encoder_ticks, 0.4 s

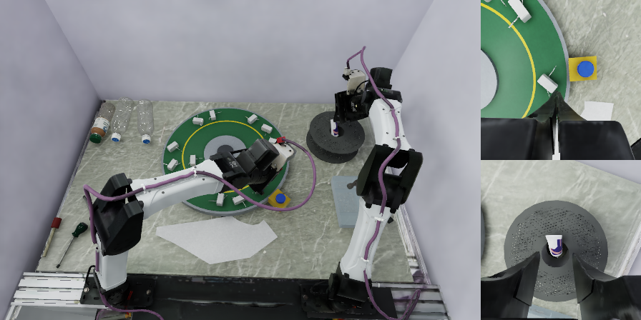R joints -12 132 123 -43 -21 -24, 565 -377 133, 64 23 -74, 34 -94 -1, 47. L joints -55 114 93 -29 -6 -4, 303 -104 122, 45 -47 -76, -74 -67 -3, 0. Camera -104 -44 867, 54 2 -84, 3 -100 0
1911,3549,3446,1556,1808,1771,47,1420,3343,3103,1723,1980,2000,0

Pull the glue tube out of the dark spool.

1912,3551,3447,1556,1810,1772,46,1384,3448,3267,1647,2029,2032,0
